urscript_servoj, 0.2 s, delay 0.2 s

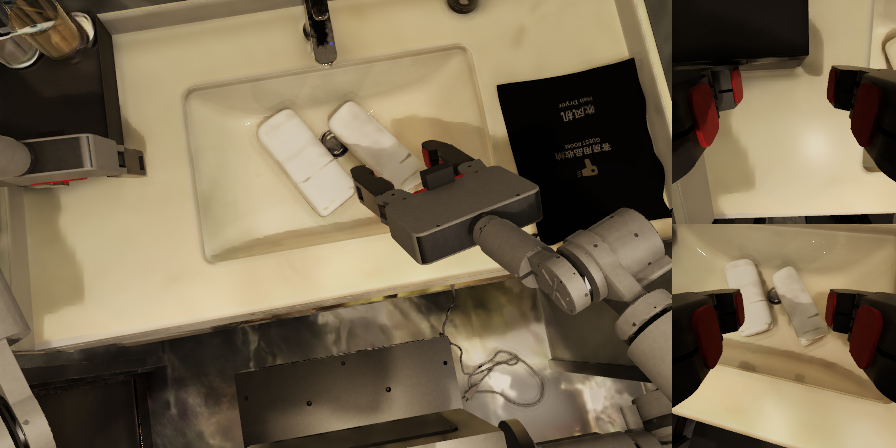R joints 72 91 109 101 -7 26 11, 476 -139 537, 55 19 -82, 20 -98 -10, 106. L joints 135 -102 -53 -50 -37 -82 -158, 557 347 524, 22 -1 -97, -10 -100 -1, 106. Camera 214 7 1536, 18 -3 -98, -17 -99 0
servoj([1.2525, 1.5804, 1.8959, 1.7588, -0.1275, 0.4609, 0.1969]) # right
rq_move(0) # right
servoj([2.3582, -1.7717, -0.9269, -0.8730, -0.6439, -1.4346, -2.7606]) # left
rq_move(0) # left

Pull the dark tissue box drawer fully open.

servoj([1.2468, 1.5787, 1.8913, 1.7566, -0.1284, 0.4588, 0.1954]) # right
rq_move(1) # right
servoj([2.3395, -1.8034, -0.8921, -0.9249, -0.6835, -1.4312, -2.7376]) # left
